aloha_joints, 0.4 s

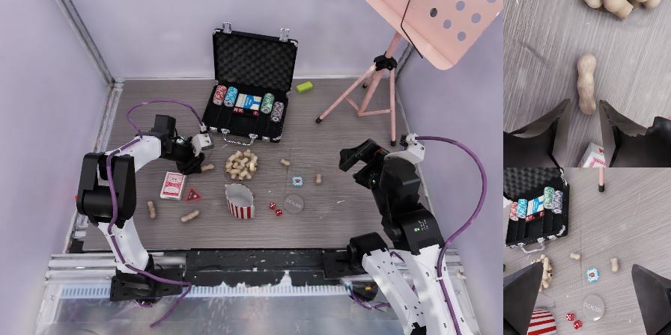R joints 9 25 43 -40 15 38, 213 -292 262, 93 -11 -34, -28 -82 -50, 89. L joints -12 110 67 -27 37 58, 365 148 35, 14 -64 -75, -97 -23 2, 30. Camera -154 18 955, 47 -4 -88, -10 -99 0
[-0.207, 1.912, 1.169, -0.477, 0.644, 1.008, 0.34, 0.153, 0.429, 0.757, -0.693, 0.258, 0.661, 1.00]

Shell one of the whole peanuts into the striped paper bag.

[-0.205, 1.924, 1.135, -0.427, 0.641, 0.999, 0.28, 0.153, 0.429, 0.757, -0.693, 0.258, 0.661, 1.00]
